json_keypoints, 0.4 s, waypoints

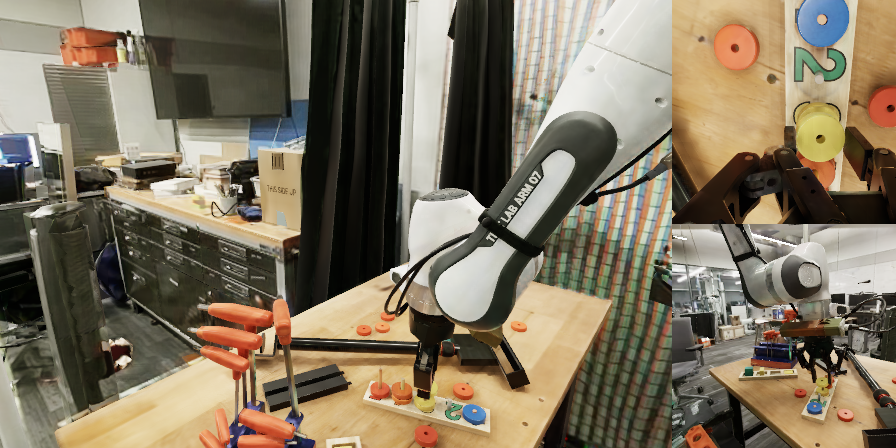R 419 -54 57, 5 -9 -99, -38 92 -11, 36. Camera 132 450 497, 68 -68 -26, -71 -71 -1
{"arm": {"points": [412.4, -42.9, 176.2, 429.5, -79.7, 59.9, 408.3, -28.6, 53.9]}}

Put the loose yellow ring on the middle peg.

{"arm": {"points": [414.9, -43.3, 172.6, 425.7, -63.8, 54.4, 417.9, -45.1, 52.2]}}
